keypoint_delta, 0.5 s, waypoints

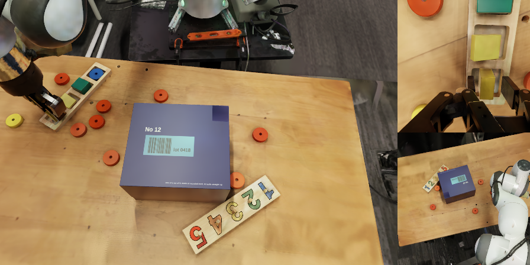R -346 527 319, 0 100 1, 88 1 -48, 34. Camera 556, 0 89 45, 100 -1 0

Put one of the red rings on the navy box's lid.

R500498500485500507513500492
